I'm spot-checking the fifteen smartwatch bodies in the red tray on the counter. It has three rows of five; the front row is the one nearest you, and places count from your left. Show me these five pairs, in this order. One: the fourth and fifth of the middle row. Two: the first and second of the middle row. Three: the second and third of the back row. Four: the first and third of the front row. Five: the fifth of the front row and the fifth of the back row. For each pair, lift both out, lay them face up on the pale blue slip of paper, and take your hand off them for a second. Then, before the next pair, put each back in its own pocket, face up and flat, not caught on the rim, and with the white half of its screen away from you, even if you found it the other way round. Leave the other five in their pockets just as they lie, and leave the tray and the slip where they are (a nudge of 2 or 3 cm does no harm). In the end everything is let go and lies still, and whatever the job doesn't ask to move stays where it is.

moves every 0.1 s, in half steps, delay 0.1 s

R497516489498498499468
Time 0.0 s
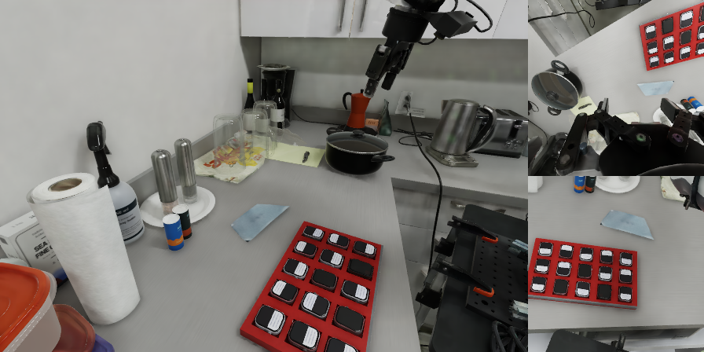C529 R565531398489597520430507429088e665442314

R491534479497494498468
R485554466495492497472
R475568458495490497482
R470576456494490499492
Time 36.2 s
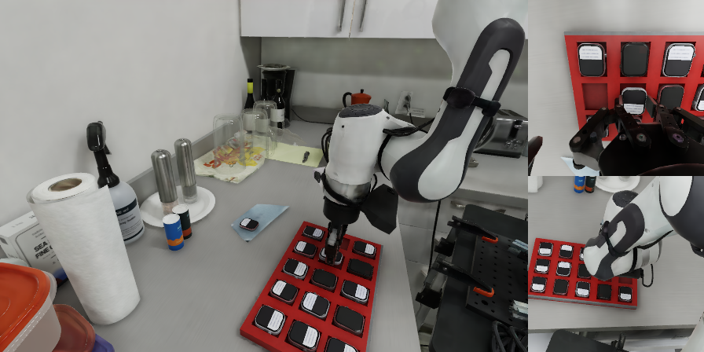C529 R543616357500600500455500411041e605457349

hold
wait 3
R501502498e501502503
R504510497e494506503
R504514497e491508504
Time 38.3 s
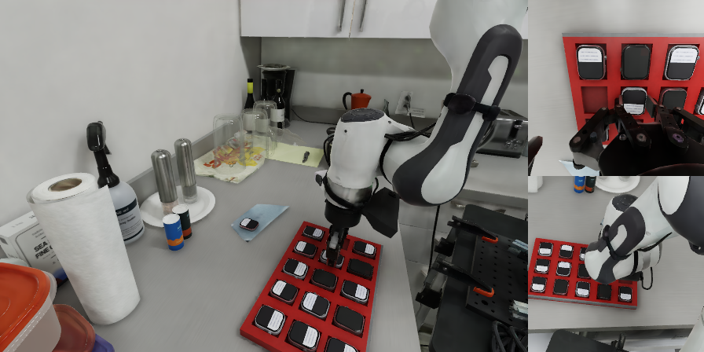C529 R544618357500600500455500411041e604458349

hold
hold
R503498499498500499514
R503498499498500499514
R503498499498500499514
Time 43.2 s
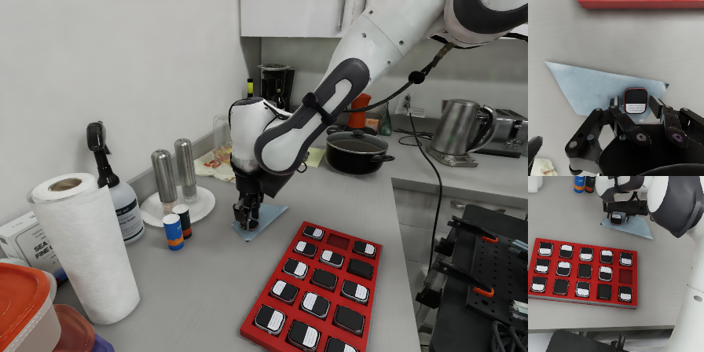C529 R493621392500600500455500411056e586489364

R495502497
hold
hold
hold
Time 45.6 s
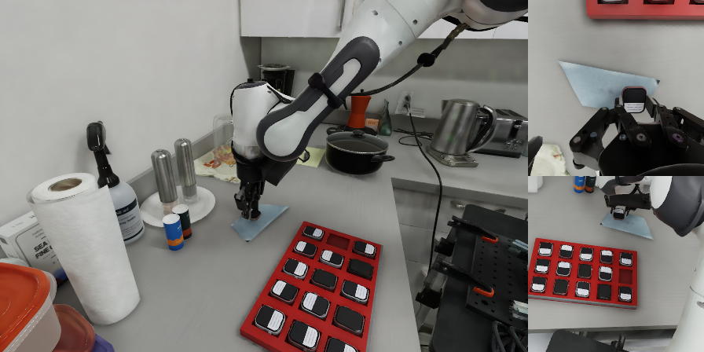C529 R495611391500600501456500410041e590481362

R621474456
R622478454
R622480454
R620478455
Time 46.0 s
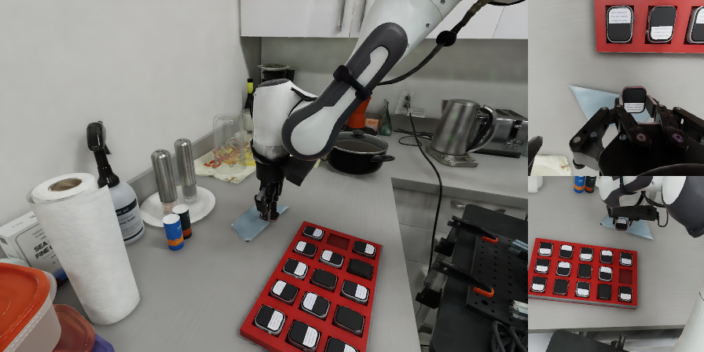C529 R508610387501600500456500410041e596472361

R619476457
R619476457
R619476457
R617476456
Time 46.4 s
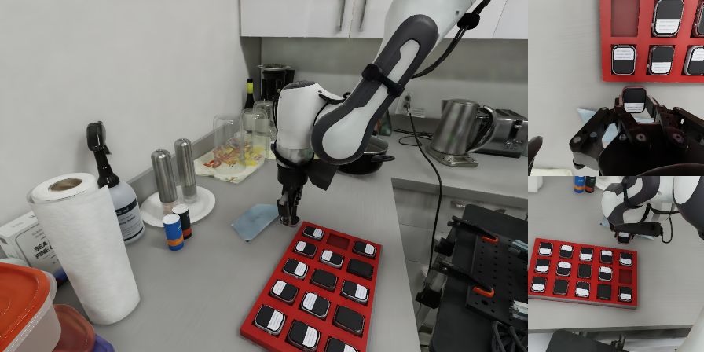C529 R521610382501600500456500410041e602465359

R617476456
R616476457
R612484460
R606490463
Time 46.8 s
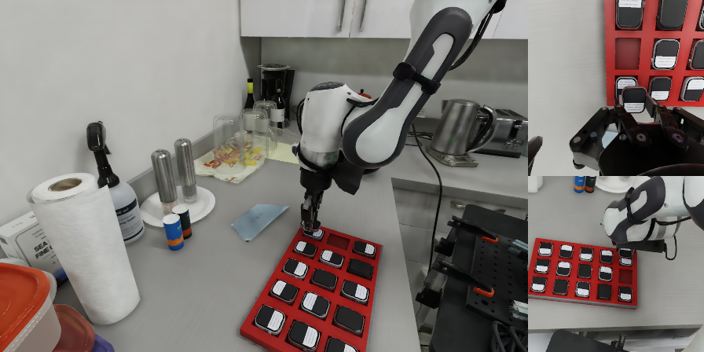C529 R536610377501600499456499410041e608459356

R587492468
R574498475
R564500481
R556502486
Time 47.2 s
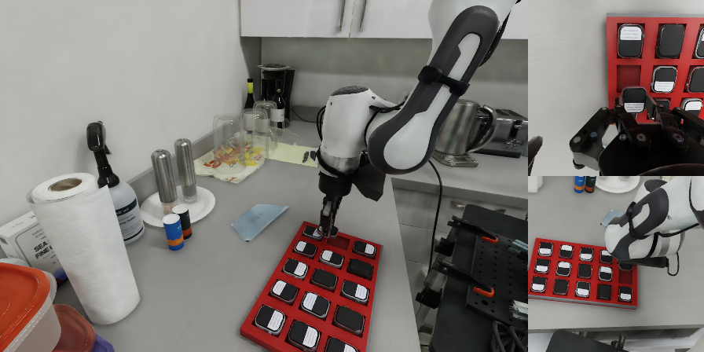C529 R545612374501600498455499410041e611456355

R548500488
R535502490
R528502491
R521506491
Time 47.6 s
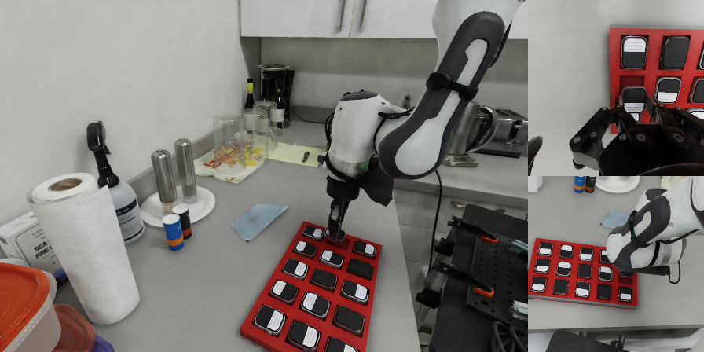C529 R548613373501600498456499410041e611456355

R519508490
R518512489
R516514488
R514510487
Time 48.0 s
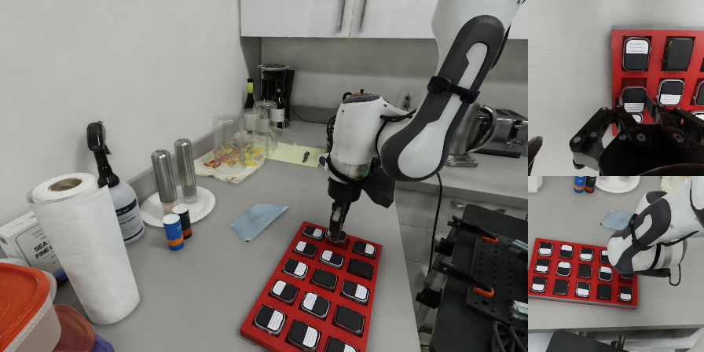C529 R549615374500600499456499410041e610457356

R513506489
R510502490
R510500490
R510498490
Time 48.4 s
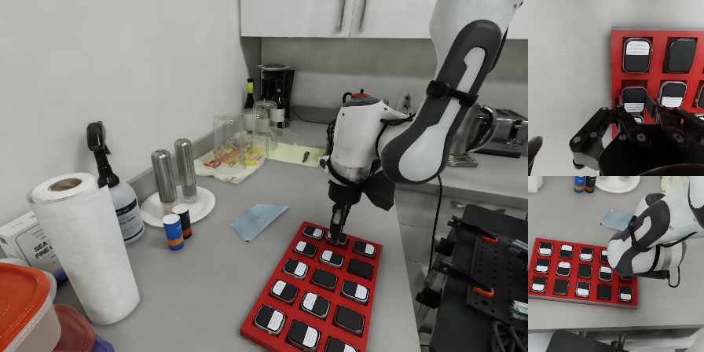C529 R550616373500600499456499410041e609457356

R510498490
R512498491
R510498494
R508496498
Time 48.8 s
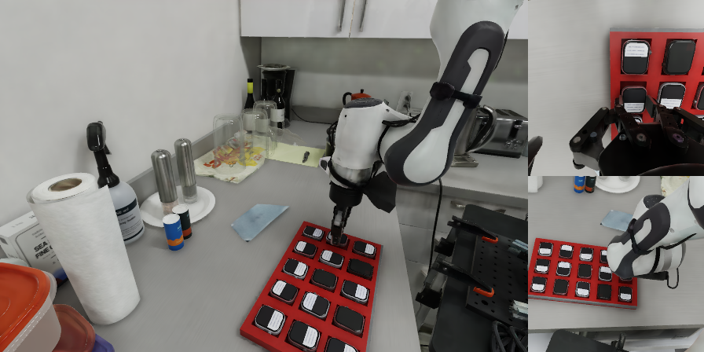C529 R550616372500600499456500410041e609457356

R504494500
R502492501
R502492501
R502494501
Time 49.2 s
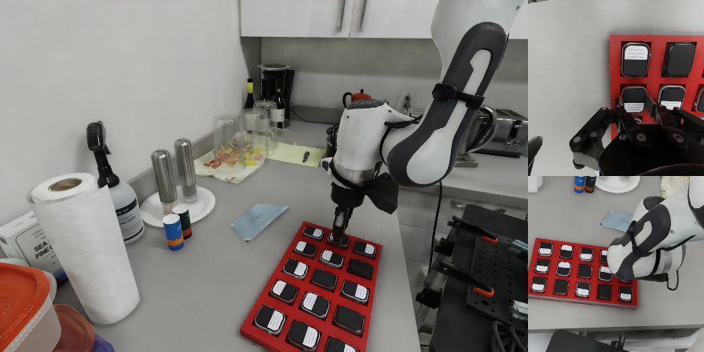C529 R551616372500600499455500411041e610457356

R502496501
hold
hold
hold
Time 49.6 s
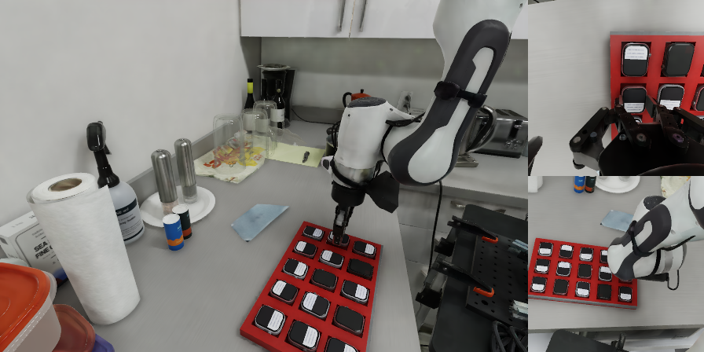C529 R551616372500600500455500411041e610457355

hold
R500504500e496502500
R500512500e489508503
R500516500e486510504
R499516497e488510505
R498516499
R497514498
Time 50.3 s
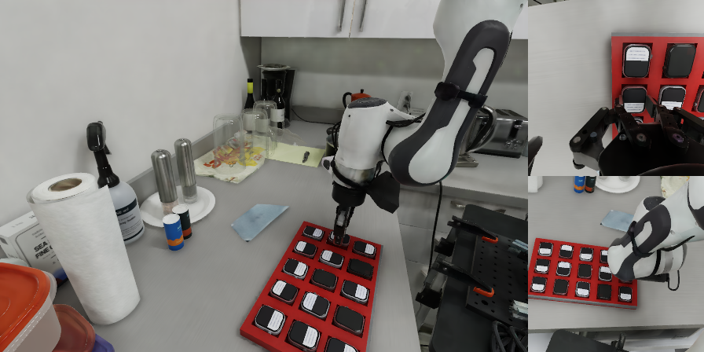C529 R552616372500600500456500410041e610457355

R496514500
R494514499
R494514499
R494512499
R493508501
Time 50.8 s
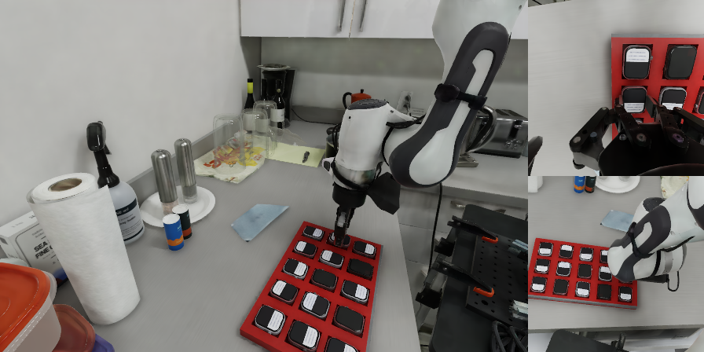C529 R552617372500600500455500410041e609457355

R492504502
R494504503
R495502502
R495502502
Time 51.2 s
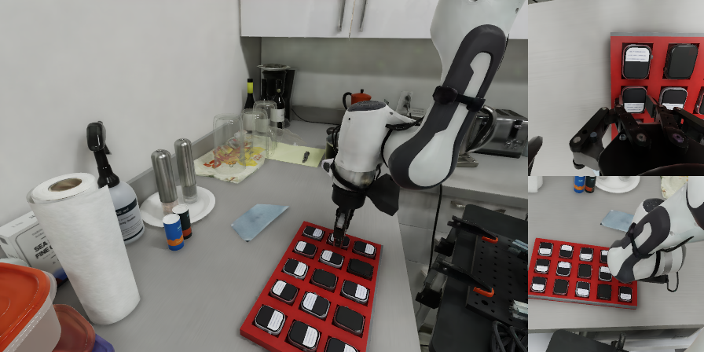C529 R551618372500600500455500410041e609458356

hold
hold
hold
hold
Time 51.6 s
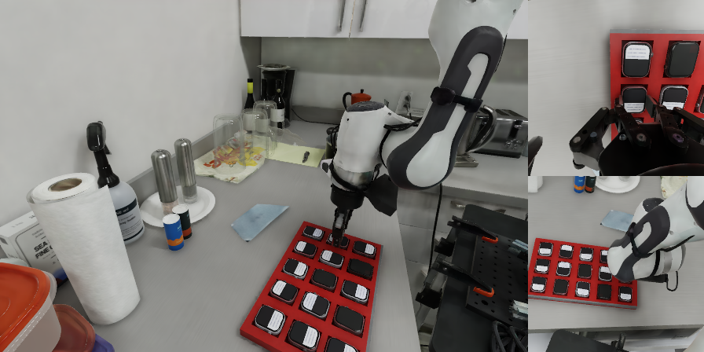C529 R551618372500600500455500411041e608458356

hold
R504498497500502500515
R505498498500502500515
R505498498500500500515
R505496498500500500508
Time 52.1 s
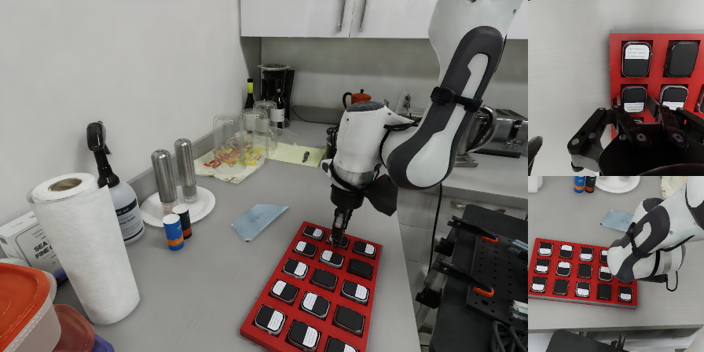C529 R551618372500600500455500411056e608458356

R505488498
R505478498
R505458498
R505438498
R498432478
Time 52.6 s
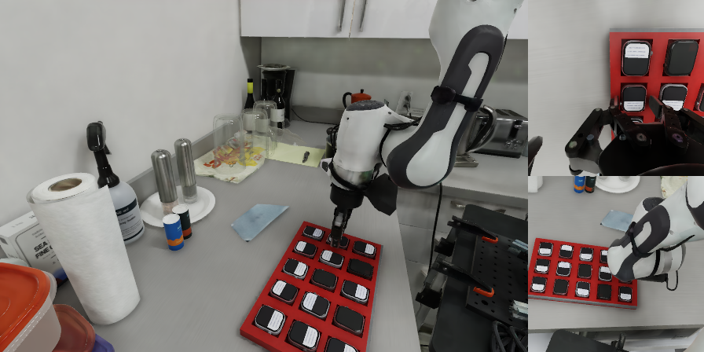C529 R549616373499600500455500411056e609457355

R496434459
R491448435
R487460417
R484472406
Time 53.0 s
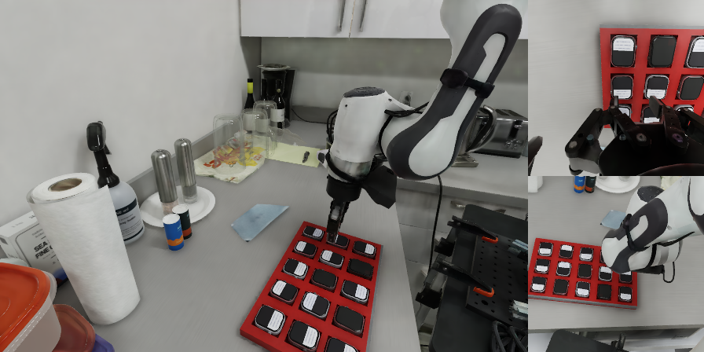C529 R545610368498600501456500410056e612454352

R481480402498504495500
R478484405498504495500
R473484409
R468486413
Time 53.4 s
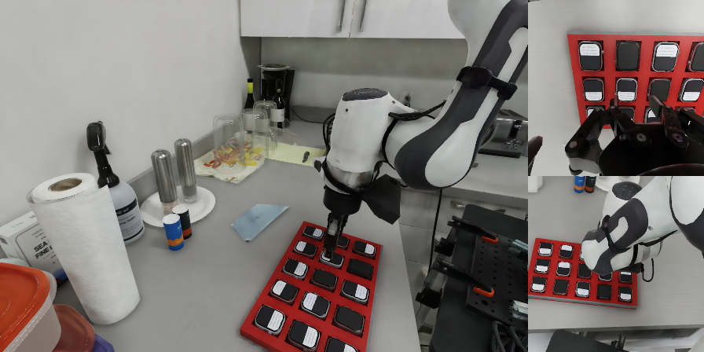C529 R540608352498600500456500410056e610454346

R467488415
R466492414
R464496413
R462498412
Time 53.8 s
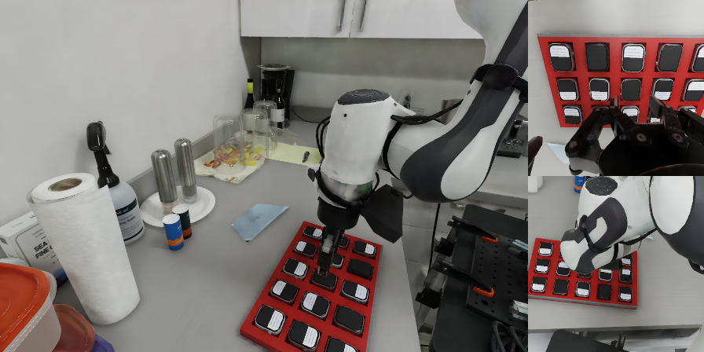C529 R535607341498600501456500410056e608454342

R461500414
R461500414
R460502416
R460508416
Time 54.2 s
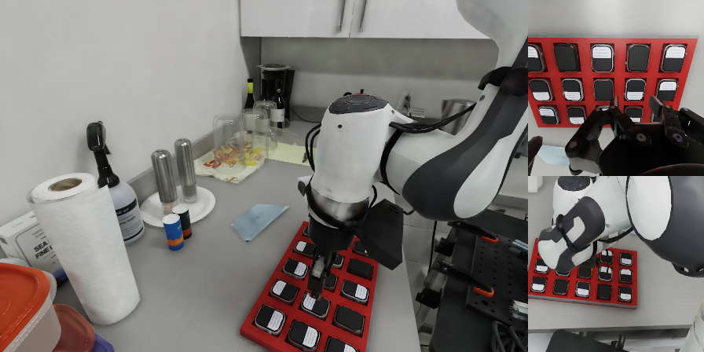C529 R527607326498600500455500411056e604456337

R464514420
R473514441
R480520454
R483522465
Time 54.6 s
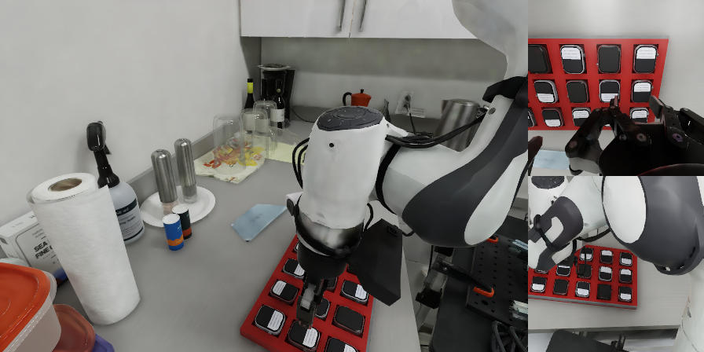C529 R523608316498600500455499411056e600459334

R486522472
R492524482
R496526491
R500524500
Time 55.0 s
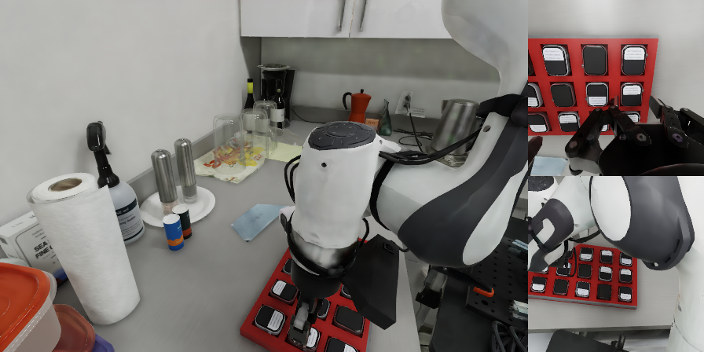C529 R520612311499600499455499411056e596462333

R500518504
R500514504
R498514503
R497514501
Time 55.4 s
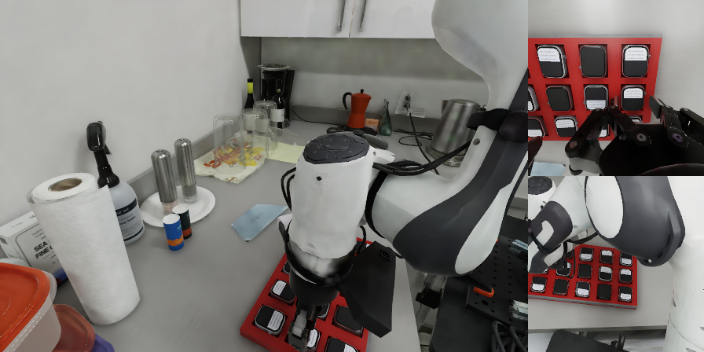C529 R521616312500600500455500411056e594464333

R498512499
R498512499
R497508498
R496504500
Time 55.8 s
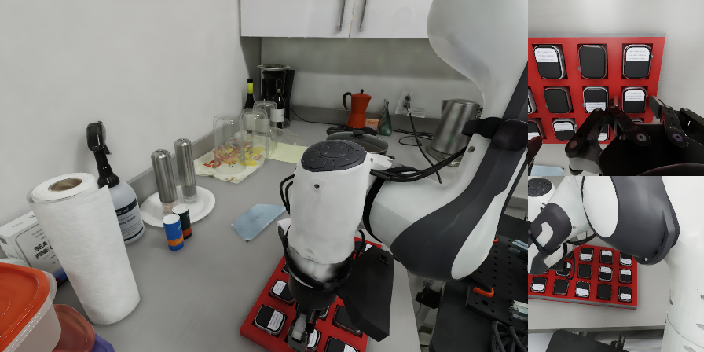C529 R521618312501600500455500411056e593465333

hold
hold
hold
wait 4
R500500500500500500460
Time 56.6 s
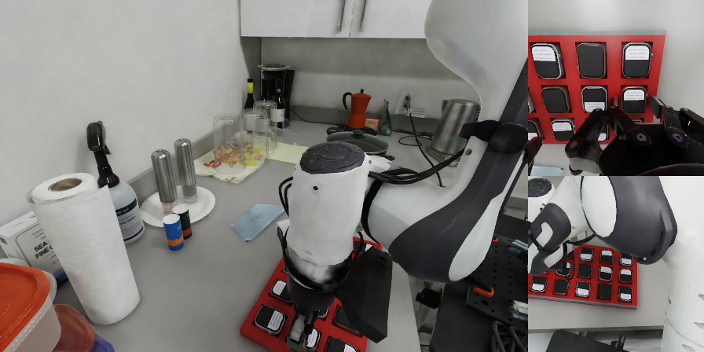C529 R520618311500600500455500411056e592466333

R500502500500500500460
R500502500500500500460
R500502500500500500460
R500502500500500500460
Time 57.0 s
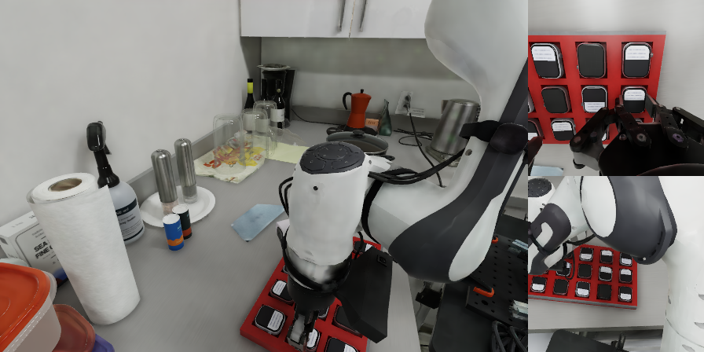C529 R520618312500600500455500411040e592466332

R500502500500500500460
R500492500500500500460
R500482500
R500460500
R502440501
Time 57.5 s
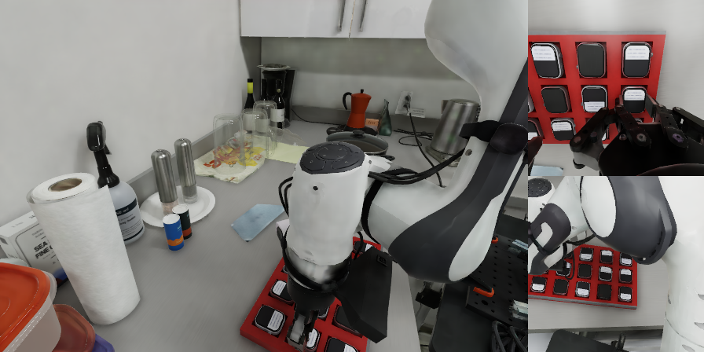C529 R520617312500600500455500411040e593465332

R503434520500512500490
R506436538499524497490
R510448563498534495490
R512460580498538495490
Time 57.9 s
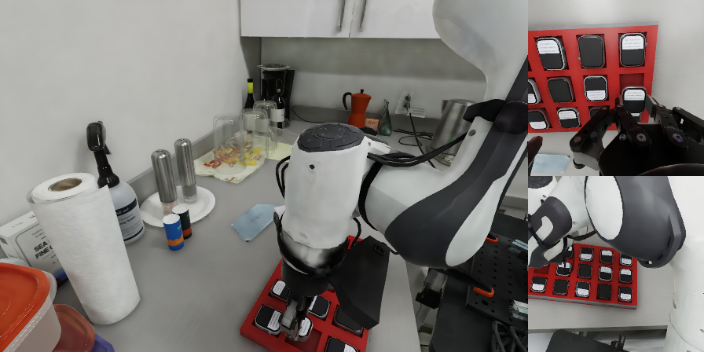C529 R516611314498600501449499414040e595463333

R514472590498542495490
R513480592497542494490
R512482589497542494490
R508484587497542494490
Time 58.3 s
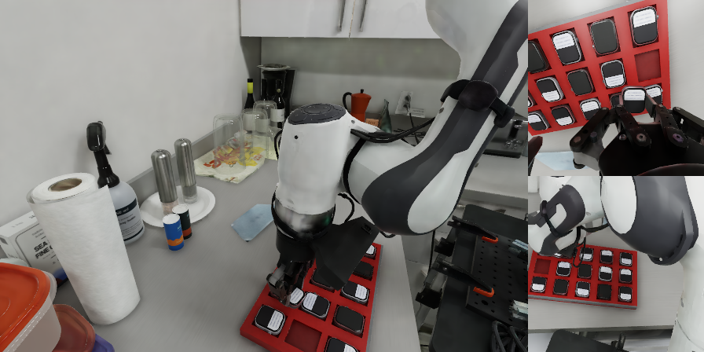C529 R515609328498600501433499425040e597462336

R504482587497542494490
R500482585496542495490
R499484584496542495490
R499488584496544495490
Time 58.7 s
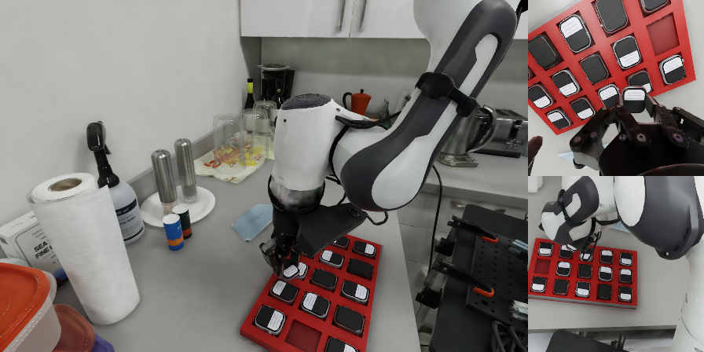C529 R514608344498600502418499443040e597462341

R498490581496544495490
R496494580494544494490
R493498581494542494490
R491500582494542494490
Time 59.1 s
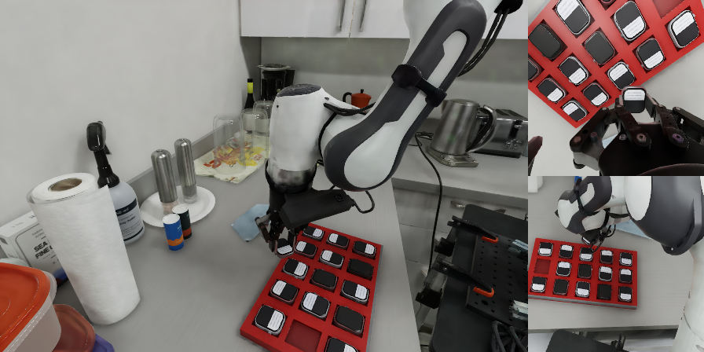C529 R513607356498600502409499459040e598462343

R491500582494542494490
R489500581493542496490
R489500581493544496490
R487502580493544496490
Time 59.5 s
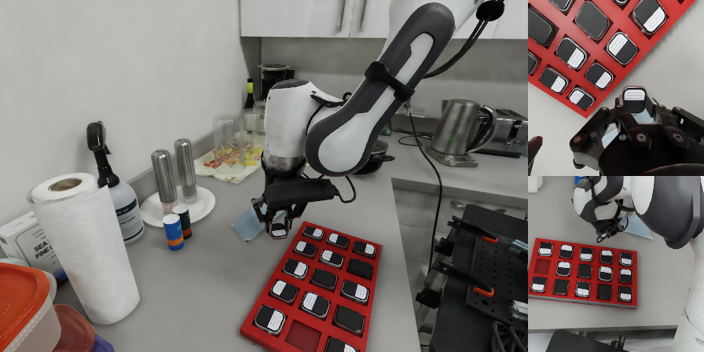C529 R510607372498600503402499481040e596465347

R487502580493544496490
R487502580491542495490
R487502580490542497490
R485502579490542497490
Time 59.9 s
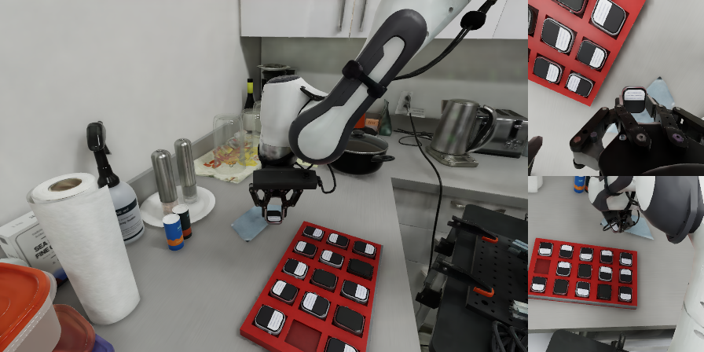C529 R509607384499600504400499499040e595468350

R484502581492544498490
R485504579492544498490
R486518575492542498490
R485528567490540497490
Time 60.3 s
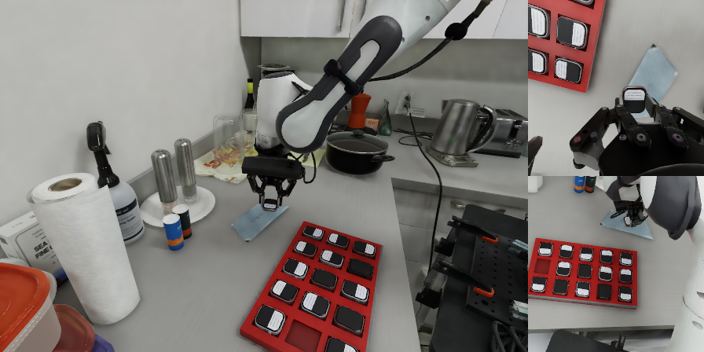C529 R507607397499600504402498520040e593472354

R488528546490530497490
R488534534489530499490
R489536524489530499490
R492532518491528500490
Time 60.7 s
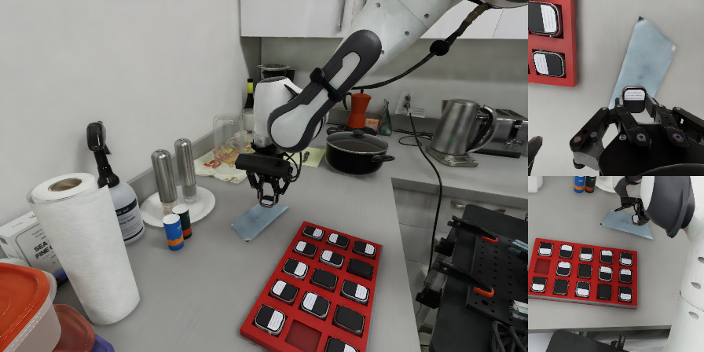C529 R505612407500600504407498537040e590478358

R495530509491520500490
R496526503491514500490
R497524496491508500490
R497516496491506500490
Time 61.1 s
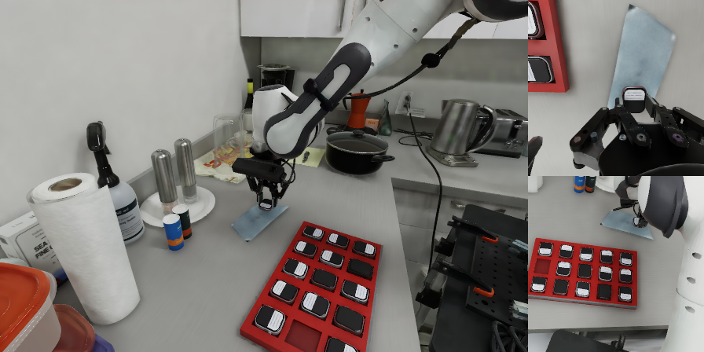C529 R505616409500600504410499543040e588482359

R497514496491504500490
R497514496490504501490
R498516495492504502490
R498514495492504502490
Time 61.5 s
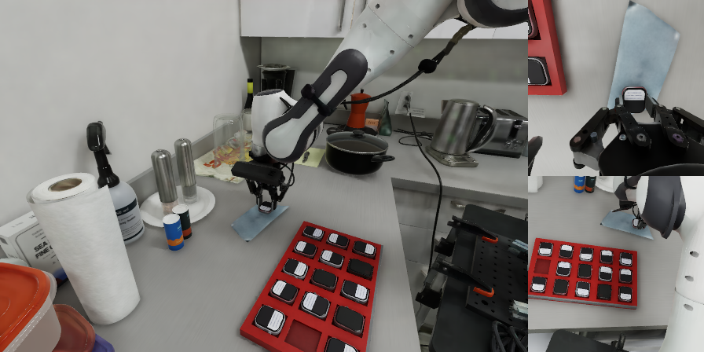C529 R505619409501600503410499543040e587483359

R497514496492504502490
R495508497492504502490
R495504497492504502490
R495502497492504502490
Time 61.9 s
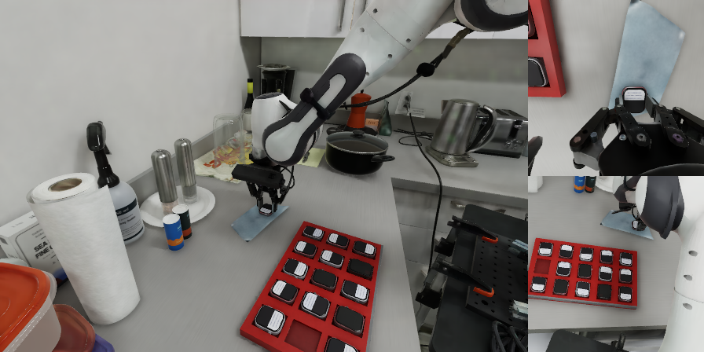C529 R505620408501600503410500543040e586484359

R497500496492504502490
R497500496492504502490
R498500495492504502490
R498500495492502502490
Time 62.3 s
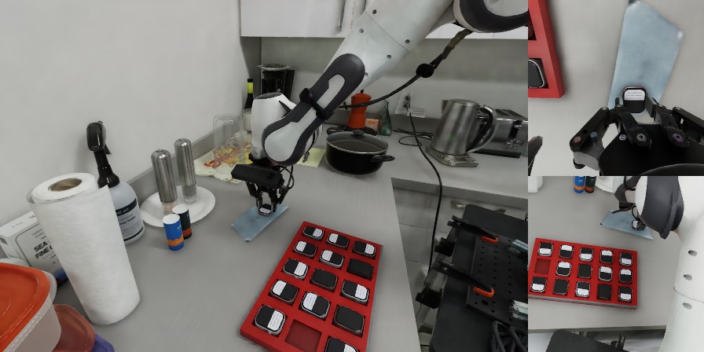C529 R505620409501600503410500544040e586485359

R498500495495500502490
R498500495
R501500494
R501500494
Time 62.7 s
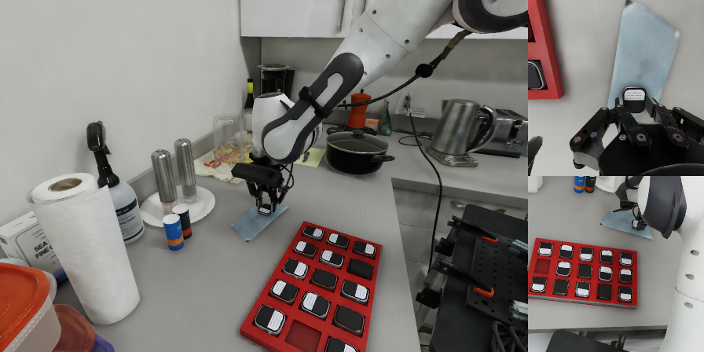C529 R505621409500600501411499546040e586485360

R502500497
hold
hold
hold
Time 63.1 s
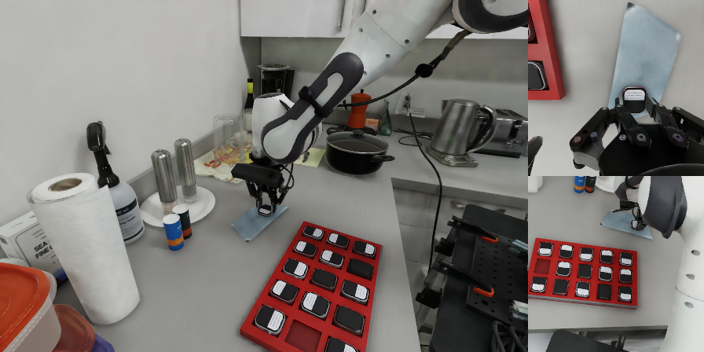C529 R505621408500600500411500545040e586485360

R502498501500500500516
R500498500500500500516
R500498500500500500516
R500500500500500500508
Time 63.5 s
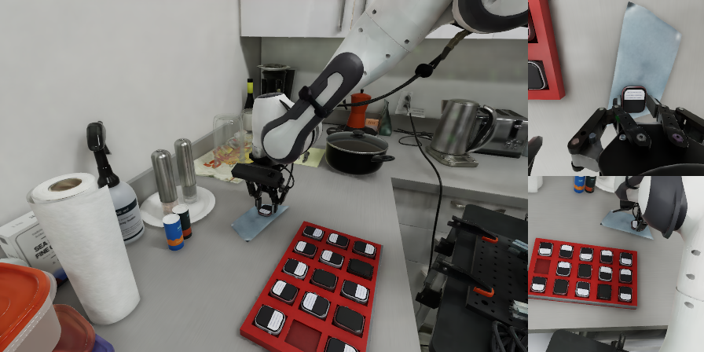C529 R505621408500600500411500545051e586485360

R501490498
R501482498
R501462498
R503442499
R510432483500488500500
